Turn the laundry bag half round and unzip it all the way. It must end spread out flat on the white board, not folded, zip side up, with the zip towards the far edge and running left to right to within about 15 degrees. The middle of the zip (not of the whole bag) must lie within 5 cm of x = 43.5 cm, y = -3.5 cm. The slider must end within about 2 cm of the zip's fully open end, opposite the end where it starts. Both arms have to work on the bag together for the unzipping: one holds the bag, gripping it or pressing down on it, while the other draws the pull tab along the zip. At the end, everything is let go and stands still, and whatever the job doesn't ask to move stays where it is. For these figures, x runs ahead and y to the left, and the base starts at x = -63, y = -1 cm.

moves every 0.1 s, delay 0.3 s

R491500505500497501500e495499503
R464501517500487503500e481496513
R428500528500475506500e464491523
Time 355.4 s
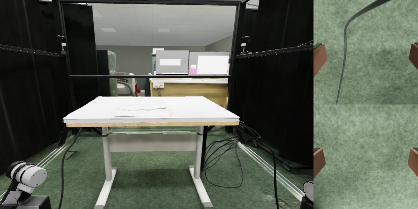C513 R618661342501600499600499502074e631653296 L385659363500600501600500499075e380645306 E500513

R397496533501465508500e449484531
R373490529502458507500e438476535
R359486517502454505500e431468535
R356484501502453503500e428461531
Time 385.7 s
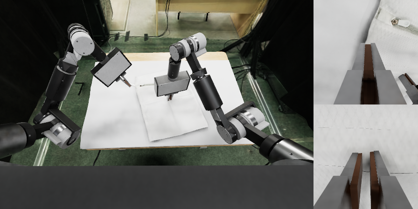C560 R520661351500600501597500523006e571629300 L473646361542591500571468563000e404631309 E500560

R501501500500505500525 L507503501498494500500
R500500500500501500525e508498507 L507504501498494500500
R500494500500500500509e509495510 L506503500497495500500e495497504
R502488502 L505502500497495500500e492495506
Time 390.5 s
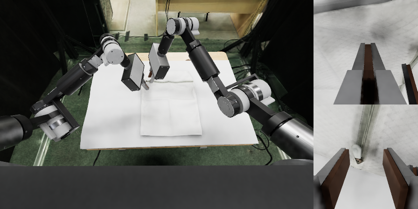C560 R496655378471596497523504403029e567606315 L493657365541591499509496599000e404623316 E500560

R499500502499502500500 L501500500500499500500
R498499502499503500500 L501500501500498500500
R498499502
R499500501500502500500 L501500500499499500500
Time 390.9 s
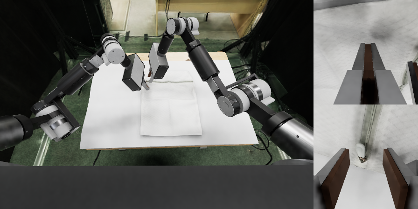C560 R495655379470595498519504402029e567606315 L494657365541591499508497600000e404623316 E500560

R499499501500503501500
R499499501
hold
hold
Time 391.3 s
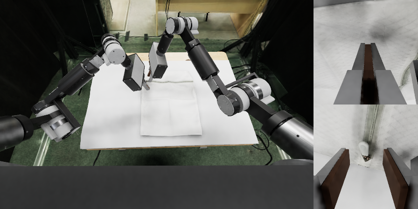C560 R495654380470595498516503401029e566605315 L494657365541591499506498600000e405623316 E500560

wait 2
R500501501 L501501500
R500502501
R501502500 L500501500
L500501500500499499500
R500502500 L500501499
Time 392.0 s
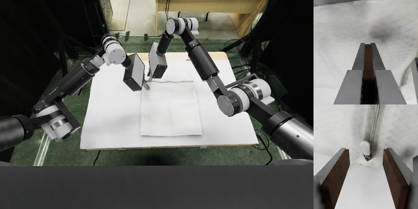C560 R495655380469595499514504401029e566605315 L494657365541591499506498600000e405623316 E500560

R500502500 L500502499
R501502500
R501502500 L500501500
R500502500 L500502500
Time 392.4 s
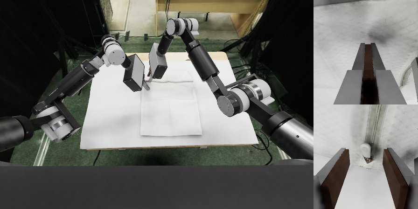C560 R495655380469595499514504401029e566606315 L494658365542591500505498600000e405624315 E500560

R500502500
R501502500500500499500 L500501500
R501502500 L500501500
R500501500 L500502500
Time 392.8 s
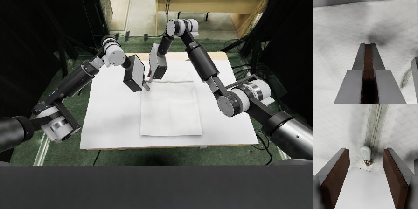C560 R495656380469595499514504401029e566606315 L494659365542591500505498600000e405624315 E500560

R500502500 L500502500
R500503500 L500502499
hold
R500501500 L500501500
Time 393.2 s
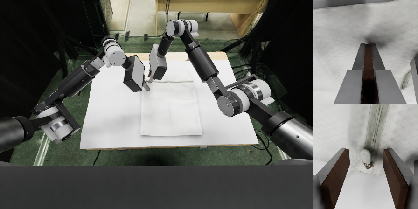C560 R495657380470595499514503401029e566606315 L494659365542591500505498600000e404625315 E500560

R500502500
R500503499e504500503 L500502500
R500502499e505500503
L500501499
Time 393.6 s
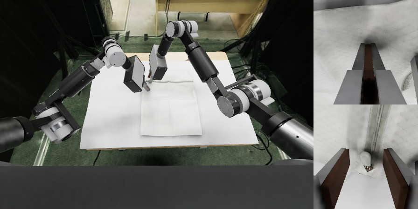C560 R495658380470595499514503401029e566606315 L494660365542591500505498600000e404625314 E500560

L500502500
hold
L500502499
L500502499
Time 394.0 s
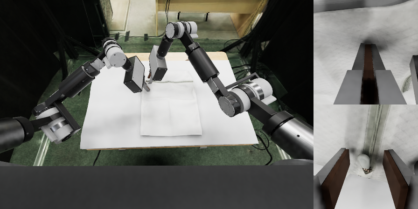C560 R495659380470595499514503401029e568607315 L494660365542591499505498600000e404625314 E500560

L500502500
L500500500
hold
hold
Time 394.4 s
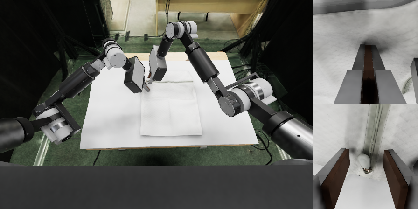C560 R495659380470595499514503401029e568607315 L494661365542591500505498600000e404625314 E500560

L500499500
L501498500
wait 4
R500500500500500500470
R500500500500500500470
R500500500500500500490
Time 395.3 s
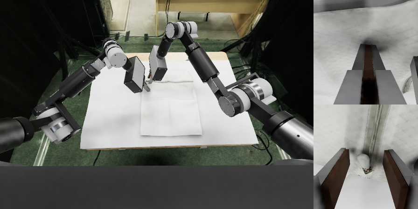C560 R495659380470595499514503401029e568607315 L495661365542591500505498600000e405625314 E500560

R500500500500500500490
R500500500500500500490
hold
hold
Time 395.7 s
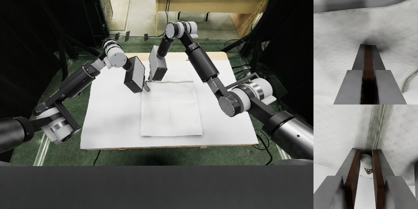C560 R495659380470595499514503401010e568607315 L495661365542591500505498600000e405625314 E500560

L500500500
L500501500
L500502500
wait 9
R506499500
R512499500
R513500500
R513500501
R514499501
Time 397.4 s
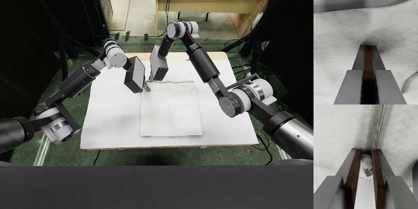C560 R497659380470595499514503401010e569608315 L495661365542591500505498600000e405625314 E500560

R514499500
R512500500
R512500501
R514500501
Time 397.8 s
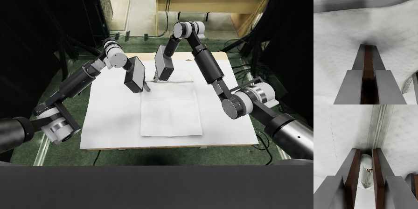C560 R503659380470595499514503401010e573611315 L495661365542591500505498600000e405625314 E500560

R514500500
R514500500
R514500501
R513499501
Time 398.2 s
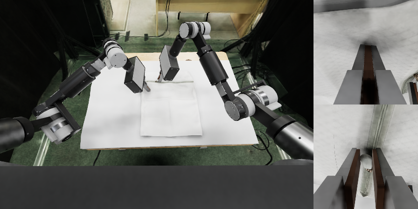C560 R509659380470595499514503401010e576614315 L495661365542591500505498600000e405625314 E500560

R512499501
R513500501
R514500500
R514500500
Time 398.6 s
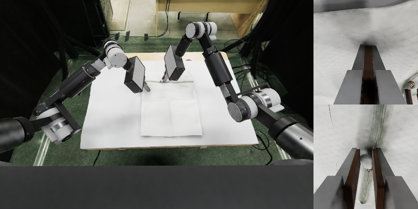C560 R514659380470595499514503401010e580617315 L495661365542591500505498600000e405625314 E500560

R513500501
R513500501
R514499501
R513499501
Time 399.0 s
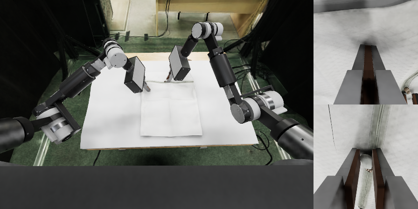C560 R521659381470595499514503401010e584619315 L495661365542591500505498600000e405625314 E500560

R513500500
R513500500
R513500501
R514500501
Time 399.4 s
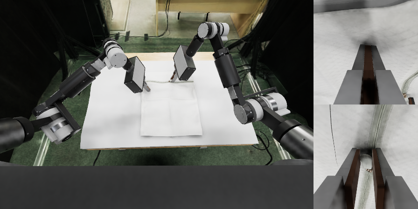C560 R526659381470595499515503401010e587621314 L495661365542591500505498600000e405625314 E500560

R514500501
R514499501
R513499500
R513500500
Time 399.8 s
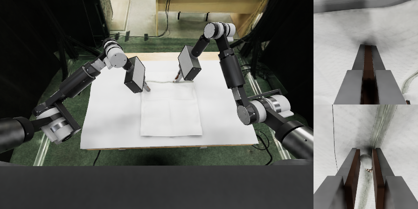C560 R532659381470595499515503401010e591623314 L495661365542591500505498600000e405625314 E500560

R513500501
R514500501
R514500500
R513500500
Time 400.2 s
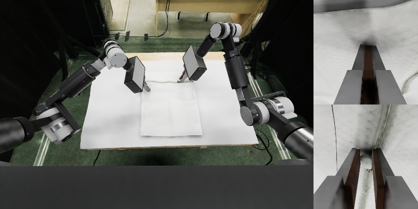C560 R538659381470595499515503401010e595624314 L495661365542591500505498600000e405625314 E500560

R513499501
R512499501
R507500501
R507500500
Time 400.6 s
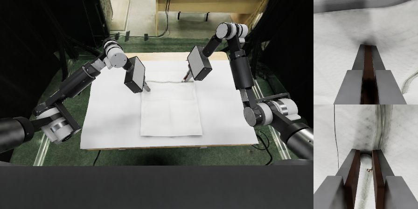C560 R544659381470595499515503401010e598625314 L495661365542591500505498600000e405625314 E500560

R509499500
R508500501e499502498
R507500500e497502497
R506499500
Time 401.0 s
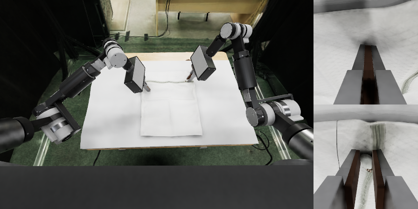C560 R548659381470595499515503401010e601626313 L495661365542591500505498600000e405625314 E500560

R506499500
R505499500
R504500500
R504500500
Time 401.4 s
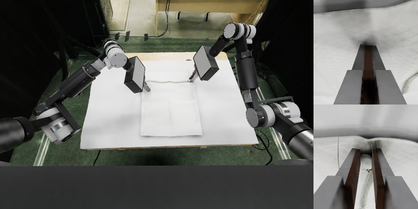C560 R551660382470595499514503401010e601627313 L495661365542591500505498600000e405625314 E500560

R504499501
R504499501
R504499500
R503499500
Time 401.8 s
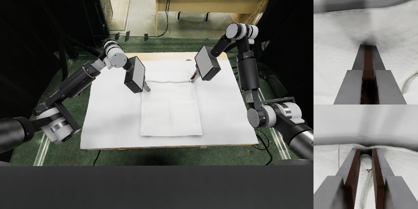C560 R553660382470595499514503401010e602627313 L495661365542591500505498600000e405625314 E500560

R502500500
R502500500
R503499500
R503499500e495500498
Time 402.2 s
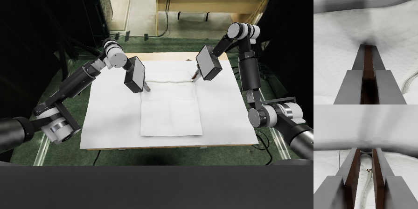C560 R554660382470595499514503401010e603627313 L495661365542591500505498600000e405625314 E500560

R502499500e495500498
R501499500
R502500500
R502500500
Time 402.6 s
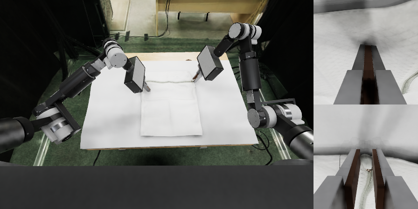C560 R556660382470595499515503401010e603628312 L495661365542591500505498600000e405625314 E500560

R502499500
R502499500
R502499501
hold
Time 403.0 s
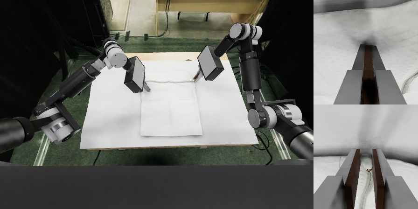C560 R556660382470595499514503401010e603628312 L495661365542591500505498600000e405625314 E500560

hold
hold
hold
R500500500500500500527
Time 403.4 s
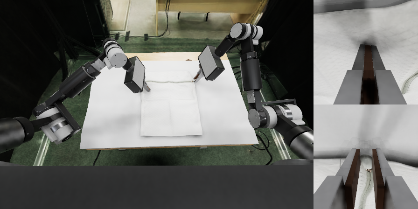C560 R557660382470595499515503401010e603628312 L495661365542591500505498600000e405625314 E500560

R500500500500500500527
R500500500500500500512
hold
hold
hold
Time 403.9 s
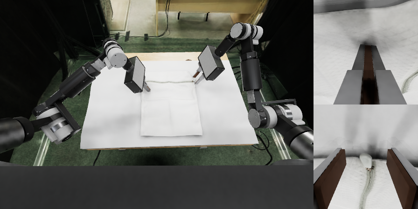C560 R557660382470595499514503401036e603628312 L495661365542591500505498600000e405625314 E500560

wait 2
R500487500 L499488500
R500474500 L499476500
R504468501 L493469500500500500537
R509466501 L486466500500500500537
R511473501 L484473501501499499518
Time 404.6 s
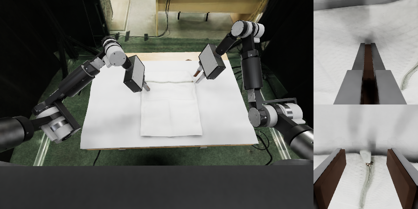C560 R557656382470595499514503401036e603626313 L494658365542591499505498600000e404624315 E500560

R511481501 L484480501e496500500
R507490501 L491490501e502501499
R502497501 L499498501
hold
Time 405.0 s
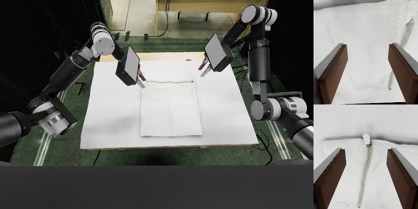C560 R561644382470595499515503401036e604622318 L488646365542591500505498600037e402621318 E500560

hold
hold
hold
hold
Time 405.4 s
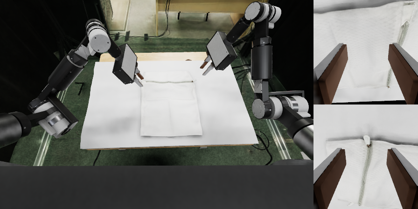C560 R562642382470595499514503401036e605621318 L487644365543590500504498600037e402621317 E500560

hold
hold
hold
hold
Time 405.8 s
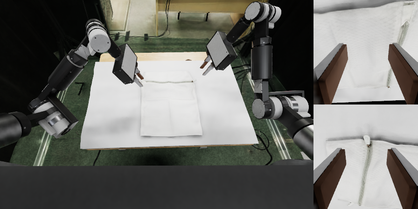C560 R562642382470595499514503401036e605621318 L487644365543590500504498600037e402621317 E500560

hold
hold
hold
hold
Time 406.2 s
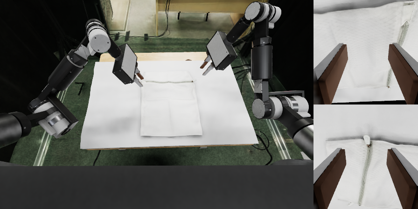C560 R562642382470595499514503401036e605621318 L487644365543590500504498600037e402621317 E500560

done
